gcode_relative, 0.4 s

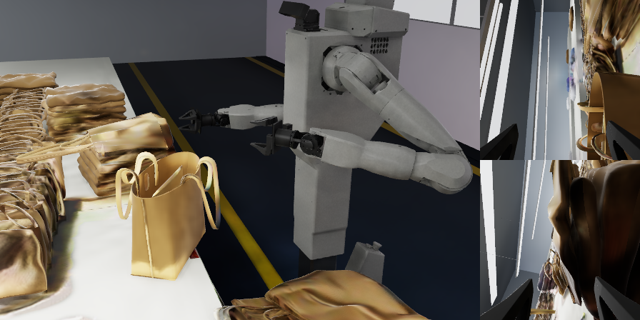R 418 -610 229, 99 12 1, 4 -26 -97, 54. L 338 113 382, 67 -74 0, 0 0 -100, 76. Camera 963 1703 909, -32 -88 -34, -94 34 0

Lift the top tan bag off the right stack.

T1 G91 G1 X28.7 Y8.6 Z-0.2 A0.0 B0.0 C0.0 S54.6
T2 G91 G1 X0.0 Y0.3 Z0.5 A0.3 B0.1 C0.0 S76.8
